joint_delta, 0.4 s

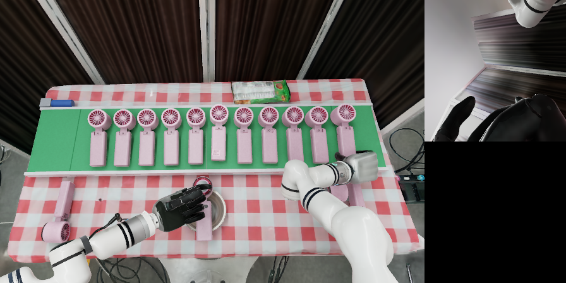R joints 70 -106 16 -35 44 80 -20, 498 -413 78, 83 6 -56, 10 -99 5, 46, tips -31 94 117, -47 131 134, -42 84 79, -49 82 58, -69 84 49. L joints -18 -90 -40 -107 -37 3 17, 342 17 234, 54 -61 59, 45 -38 -81, 46, tips 17 93 119, 37 130 140, 40 86 94, 46 86 65, 62 90 52. Camera 209 -6 889, 37 1 -93, 3 -100 0

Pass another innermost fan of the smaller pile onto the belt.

R501441497605494458481510t500500500i500500500m500500500 L500500500500500500500506t500501499i500500500l500500500
